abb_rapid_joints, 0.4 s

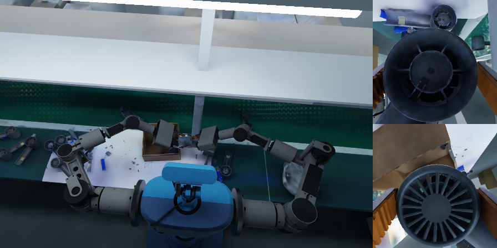R joints -4 63 -90 -56 -40 -25, 372 8 159, -2 85 -53, -94 17 31, 58. L joints 2 51 -93 -137 46 -119, 375 57 154, -3 -87 -49, 100 -5 2, 68. Camera -178 -2 1203, 54 4 -84, 9 -100 1
T_ROB_R: MoveAbsJ [-4.4,63.4,-90.2,-55.9,-39.8,-25.3], vmax, fine, tool0;
T_ROB_R: g_MoveTo 58.1;
T_ROB_L: MoveAbsJ [2.0,51.0,-93.0,-136.6,46.1,-119.4], vmax, fine, tool0;
T_ROB_L: g_MoveTo 67.5;

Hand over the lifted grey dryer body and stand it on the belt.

T_ROB_R: MoveAbsJ [-4.4,63.4,-90.2,-56.1,-39.7,-25.3], vmax, fine, tool0;
T_ROB_R: g_MoveTo 52.4;
T_ROB_L: MoveAbsJ [2.6,52.0,-93.3,-134.9,44.7,-120.9], vmax, fine, tool0;
T_ROB_L: g_MoveTo 54.6;
